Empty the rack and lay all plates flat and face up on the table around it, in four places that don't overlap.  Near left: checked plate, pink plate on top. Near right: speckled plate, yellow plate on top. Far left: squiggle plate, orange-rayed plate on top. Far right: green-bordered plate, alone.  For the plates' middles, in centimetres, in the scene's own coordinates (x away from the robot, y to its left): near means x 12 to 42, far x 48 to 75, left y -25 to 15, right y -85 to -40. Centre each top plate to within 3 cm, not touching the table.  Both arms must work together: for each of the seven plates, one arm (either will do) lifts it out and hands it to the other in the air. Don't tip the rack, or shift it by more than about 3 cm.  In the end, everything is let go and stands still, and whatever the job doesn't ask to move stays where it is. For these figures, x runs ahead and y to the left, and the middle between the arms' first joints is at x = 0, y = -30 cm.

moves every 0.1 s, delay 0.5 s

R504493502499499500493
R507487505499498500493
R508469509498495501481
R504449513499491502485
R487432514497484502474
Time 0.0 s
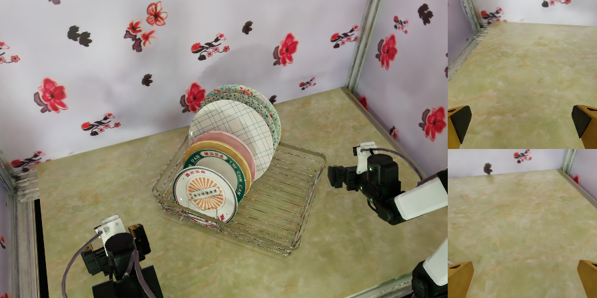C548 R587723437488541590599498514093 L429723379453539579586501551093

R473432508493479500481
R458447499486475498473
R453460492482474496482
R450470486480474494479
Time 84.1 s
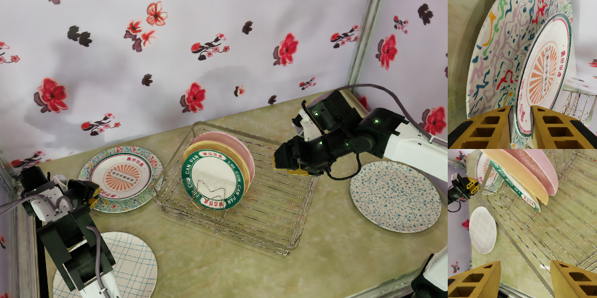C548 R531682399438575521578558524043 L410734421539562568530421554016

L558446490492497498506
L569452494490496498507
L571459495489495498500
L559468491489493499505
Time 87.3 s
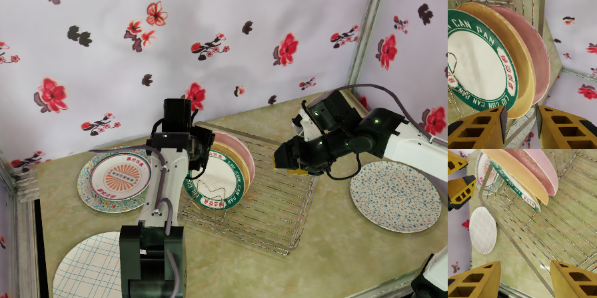C548 R531682399437575521578558524043 L490687421533570564527428564027

L498495506503494503500
L497496505502494502500
L497497504502494502500
L497498503501494502500
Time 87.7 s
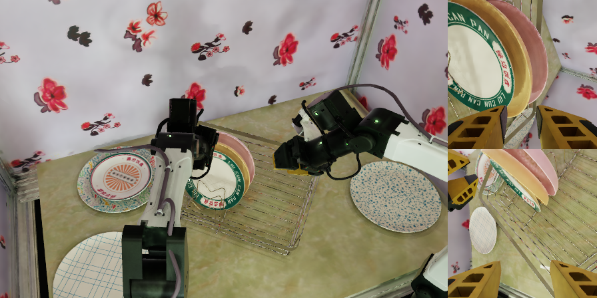C548 R531682399437575521578558524043 L492687421532569565527428564027

L497498503501494502500
L497498502501494502500
L497498502501495502500
L496499501501496502500
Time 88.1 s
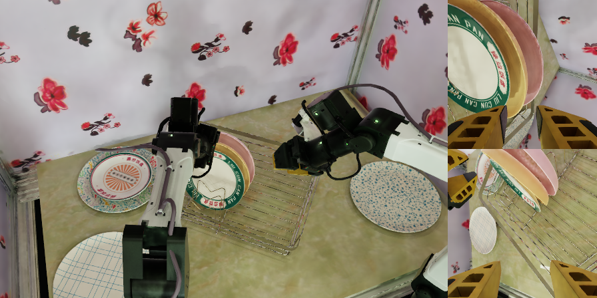C548 R531682399437575521578558524043 L492686422532568566527427563027

L497499500
L498499499
hold
L501499498
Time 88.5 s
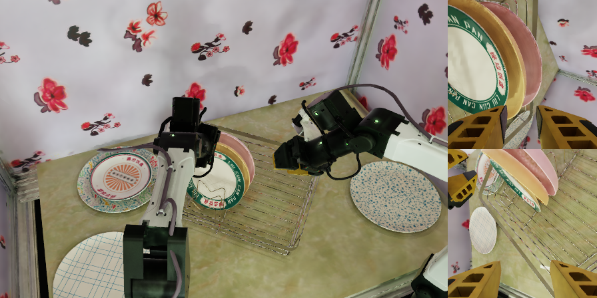C548 R531682399437575521578558524043 L492686423530568567526427563027

L501499498
L501499498
L501500498
L500499498
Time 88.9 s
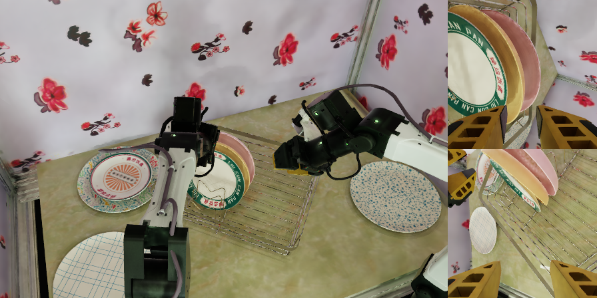C548 R531682399437575521578558524043 L491686423526568568525427563027

L500499498
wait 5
L500498499
L500498499
L500498499
L500498499
R500500500502501500500 L502501503500501500500
R500500500505502500500 L504505508501502499500
R500500500507503500500 L506508512
R501502498509504500500 L509511516502503499500
R502502495510504500500 L509515518
R504498496511504501500 L510519520
R504494498512505503500 L510522520
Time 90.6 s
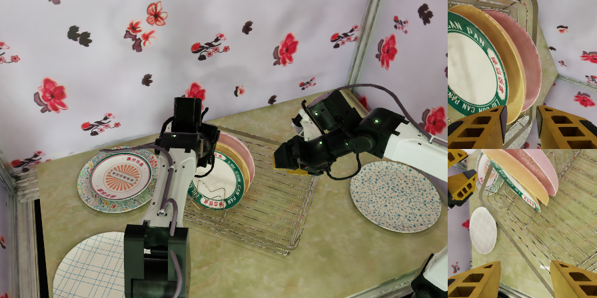C548 R531682400437575522578558525043 L491686423526568568525427564027

R504494499512505503500 L510520519
R503496498512505502500 L509516519
R503496498512506502500 L509512519
R504496499512506502500 L507508517
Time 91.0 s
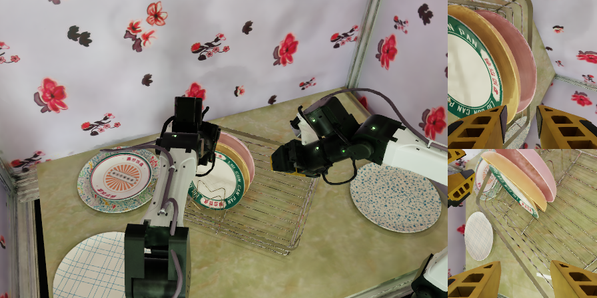C548 R530684400439574528579555527043 L492686425526566570525425562027

R505495499512506503500 L506507515
R505494500513506503500 L506506513
R505494499513506503500 L505506513
R504494499513506503500 L505506513500501499495
